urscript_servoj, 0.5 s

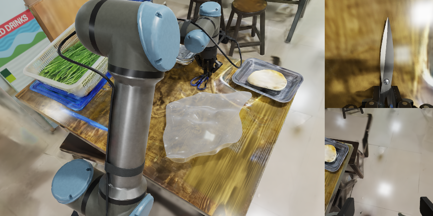R joints -73 -54 -110 -79 83 15, 374 -430 437, 49 0 -87, 1 -100 0, 88. L joints -98 -128 -88 -56 91 16, 649 151 14, 0 0 -100, -40 -91 0, 19. Camera -101 0 768, 54 31 -79, 31 -94 -15
servoj([-1.2698, -0.9506, -1.9201, -1.3741, 1.4502, 0.2554]) # right
rq_move(0) # right
servoj([-1.7120, -2.2273, -1.5363, -0.9700, 1.5941, 0.2741]) # left
rq_move(199) # left

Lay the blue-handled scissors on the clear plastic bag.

servoj([-1.7122, -2.1155, -1.4487, -1.1680, 1.5952, 0.2739]) # left
rq_move(255) # left
